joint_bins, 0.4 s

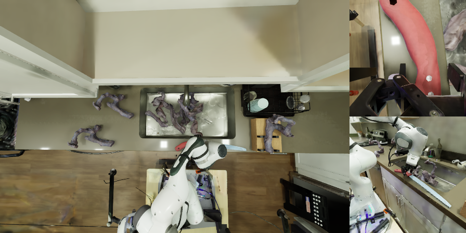R joints -65 -37 48 -158 52 109 39, 335 -14 15, 2 41 -91, 100 -4 0, 61. Camera 420 54 1150, 9 6 -99, 5 -100 -6

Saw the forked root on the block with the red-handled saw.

128 128 127 128 128 128 129 59
